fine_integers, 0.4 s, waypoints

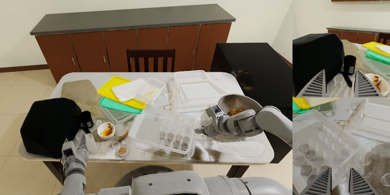R 452 -273 129, 55 21 -81, 35 -94 0, 41. L 438 357 167, 92 25 -31, 27 -96 4, 69. Camera -112 41 914, 73 -5 -68, -9 -100 -3
45249,-27306,12868,-28410,-5106,-9258,4141,43836,35682,16740,-24098,-3656,-17643,6932

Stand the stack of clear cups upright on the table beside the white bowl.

45237,-27298,12862,-28412,-5101,-9268,4059,48766,38037,16771,-26406,-3916,-14221,5832
